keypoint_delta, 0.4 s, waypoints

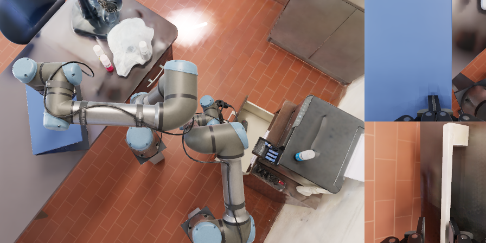R 261 1749 381, 44 87 -24, 76 -50 -42, 31. L -472 1127 357, 8 100 1, 97 -8 22, 0. Camera 2105, 0 97 23, 100 0 0

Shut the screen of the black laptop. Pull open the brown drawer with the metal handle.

R492501504504497497497502501 L510526502506500502506501502
